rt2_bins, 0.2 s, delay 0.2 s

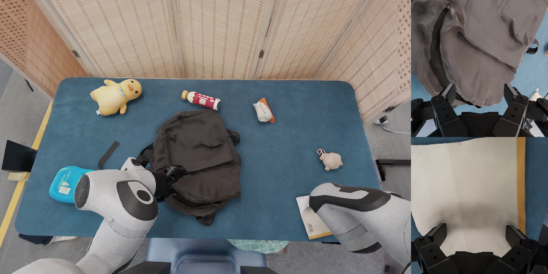R 304 -444 10, 2 1 -100, -99 -11 -2, 85. L 368 99 150, 24 -50 -83, 66 -54 52, 70. Camera 224 3 883, 39 2 -92, 5 -100 0

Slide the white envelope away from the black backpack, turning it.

0 119 120 128 128 128 119 0 123 124 120 124 132 146 45
